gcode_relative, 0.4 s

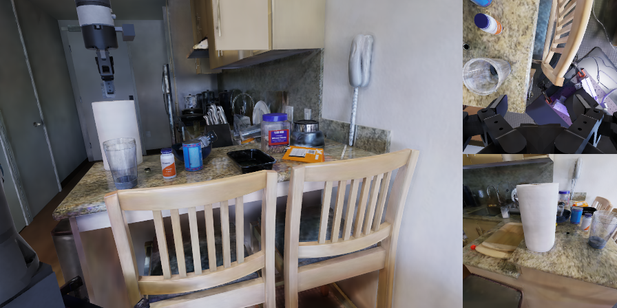R 336 -4 314, 2 1 -100, -69 -72 -2, 85. Camera -167 -549 320, 88 38 -27, 38 -92 -6

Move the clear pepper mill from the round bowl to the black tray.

G91 G1 X52.2 Y-16.0 Z4.9 A-3.3 B-0.4 C-1.6 S84.9
